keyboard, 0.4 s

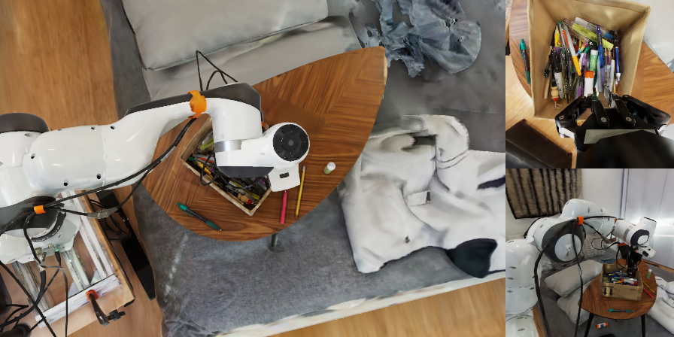R 28 1197 247, -12 98 13, 50 -5 86, 19. Camera 1290, 0 98 18, 100 0 0

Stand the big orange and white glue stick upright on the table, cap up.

> a4 f5 s4 k2 j1
